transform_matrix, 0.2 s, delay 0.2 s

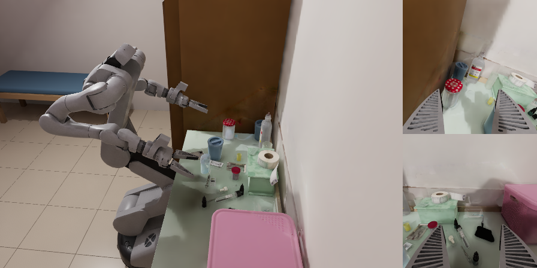R 352 -267 226, 93 -3 -37, -2 -100 2, 119. L 355 254 231, 93 -1 -36, 11 -95 31, 119. Camera 490 -1305 1122, -8 82 -56, 99 10 0
right matrix: 0.369 -0.019 0.929 0.352 0.013 -1.000 -0.026 -0.267 0.929 0.021 -0.369 0.226; gripper: 0.119
left matrix: 0.345 0.106 0.933 0.355 0.326 -0.945 -0.013 0.254 0.880 0.308 -0.361 0.231; gripper: 0.119

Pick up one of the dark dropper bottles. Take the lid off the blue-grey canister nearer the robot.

right matrix: 0.379 0.168 0.910 0.350 0.084 -0.986 0.147 -0.285 0.922 0.021 -0.388 0.199; gripper: 0.092
left matrix: 0.395 0.031 0.918 0.360 0.238 -0.969 -0.069 0.224 0.887 0.246 -0.390 0.219
